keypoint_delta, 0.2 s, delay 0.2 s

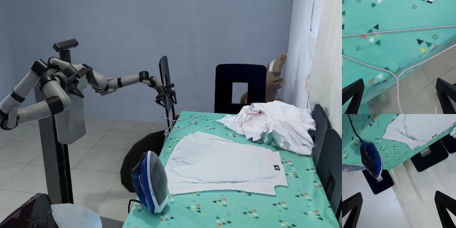R -366 474 1614, 73 64 -24, 58 -39 72, 89. L -3 768 2277, 53 72 -44, -68 6 -73, 89. Base. Camera 880, 0 34 94, 100 0 0

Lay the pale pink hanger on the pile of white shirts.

L499516502497502499490512506
